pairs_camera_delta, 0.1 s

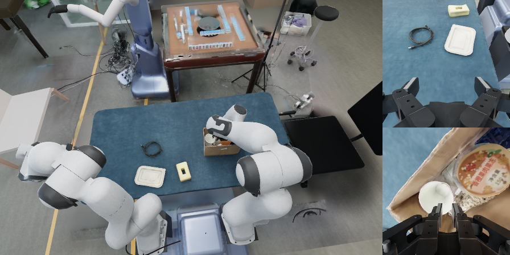R 156 62 1216, -26 46 85, 73 67 -14, 17. L -569 197 1103, 72 27 64, 13 85 -51, 85. Camera 1233, -3 -50 -86

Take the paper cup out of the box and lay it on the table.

R: position x=+1 y=+8 z=+14 rotation rx=+0.2 ry=-0.5 rz=-1.0 grip=+1 | L: position x=+0 y=+0 z=+0 rotation rx=+0.1 ry=+0.0 rz=+0.0 grip=+1
